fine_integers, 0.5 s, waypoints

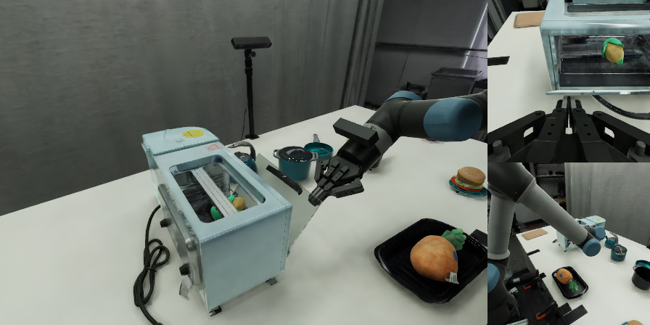R 566 171 150, 7 83 -55, 100 -9 -2, 2. Camera 280 555 508, 71 -48 -51, -57 -82 -2
56636,17084,14971,-17156,-15510,-9043,196

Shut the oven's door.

57112,19729,16605,-17143,-15588,-9118,189
